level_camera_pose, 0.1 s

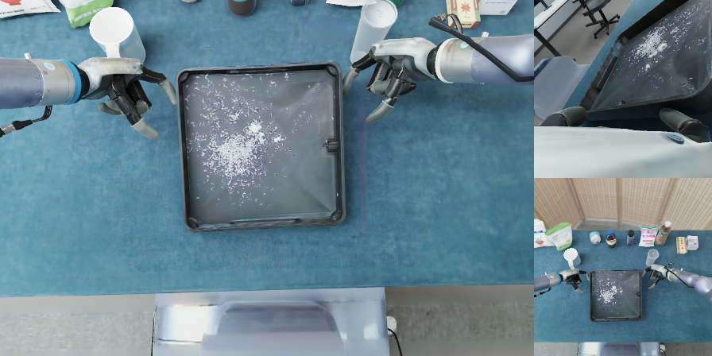R 145 581 284, -74 37 -56, -38 44 81, 74, tips -24 83 121, -44 148 131, -35 75 73, -49 70 65, -64 71 56. L -170 581 262, 78 46 -43, 19 48 85, 80, tips 13 79 131, 29 150 142, 37 67 97, 46 70 74, 63 69 66. Camera 700, 0 97 26, 100 0 0
R536645321426537444462544581074t500500500i500500500m500500500r500500500l500500500 L457645316578546457519548585080t500500500i500500500m500500500r500500500l500500500

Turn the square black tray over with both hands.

R535653321424540448462537584081t500501500i500499500 L458653316579549463518539590086i500499500
